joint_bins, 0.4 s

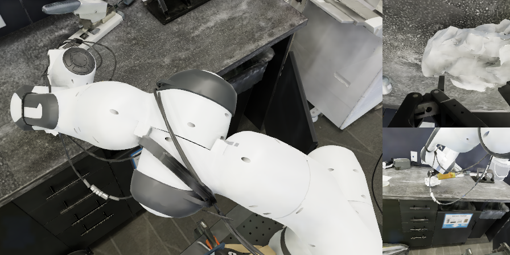R joints 51 46 -32 -95 66 164 -49, 745 280 97, 53 22 -82, -39 92 0, 72. Camera 6 334 942, 42 -32 -85, -61 -79 0

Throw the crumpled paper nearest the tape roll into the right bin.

118 111 129 119 120 105 87 254
